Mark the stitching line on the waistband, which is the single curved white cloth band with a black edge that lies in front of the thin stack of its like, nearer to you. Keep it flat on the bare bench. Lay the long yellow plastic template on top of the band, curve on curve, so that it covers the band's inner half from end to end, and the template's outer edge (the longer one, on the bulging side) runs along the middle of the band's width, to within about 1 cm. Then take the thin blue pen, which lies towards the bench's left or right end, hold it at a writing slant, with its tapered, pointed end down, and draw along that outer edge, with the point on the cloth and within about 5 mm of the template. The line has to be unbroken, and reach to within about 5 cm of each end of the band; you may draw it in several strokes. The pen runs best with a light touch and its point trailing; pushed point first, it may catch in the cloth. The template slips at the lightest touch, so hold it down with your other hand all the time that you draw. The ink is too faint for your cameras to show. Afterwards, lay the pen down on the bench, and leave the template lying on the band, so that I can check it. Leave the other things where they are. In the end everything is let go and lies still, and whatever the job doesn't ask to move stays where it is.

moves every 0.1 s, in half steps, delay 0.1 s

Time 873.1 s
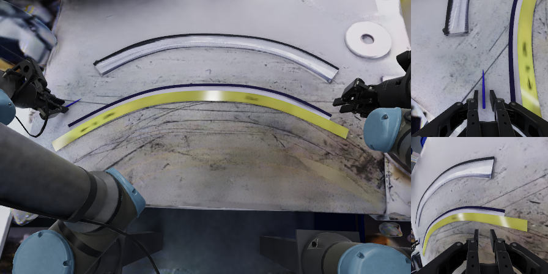C571 R586660323456586525575551458026 L387685337528594518554500416027

hold
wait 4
L500486500
L500472500
L500444502
L500428502
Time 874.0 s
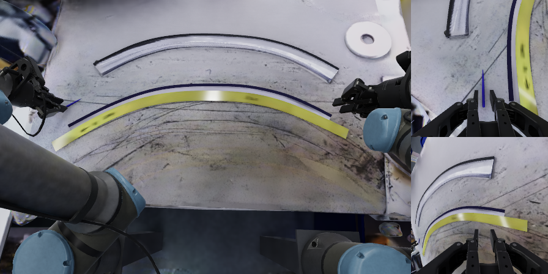C571 R586660323456586525575550458026 L387682337529594518554500416027

L500416502
L500418500
L500432500
L500444500
L500466500
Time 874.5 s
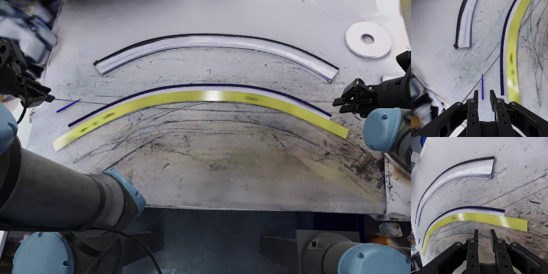C571 R586660323456586525575550458026 L387665337529594518554500416027

L500474502
L500490500
L500494502
hold
hold
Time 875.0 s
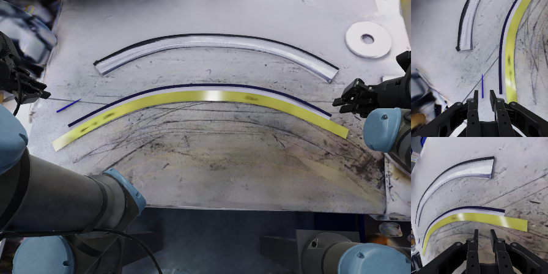C571 R586660323456586525575550458026 L387661337528594518554500416027

hold
hold
hold
hold
hold
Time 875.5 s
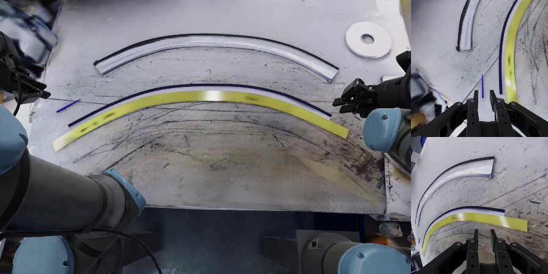C571 R586660323456586525575550458026 L387661337528594518554500416027

hold
hold
hold
hold
hold
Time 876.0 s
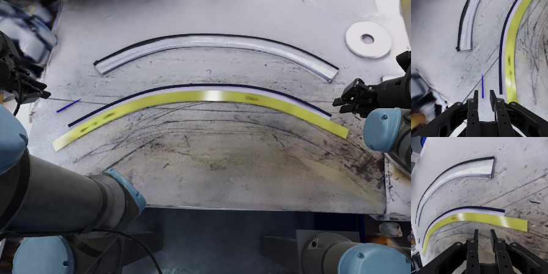C571 R586660323456586525575550458026 L387661337528594518554500416027

done
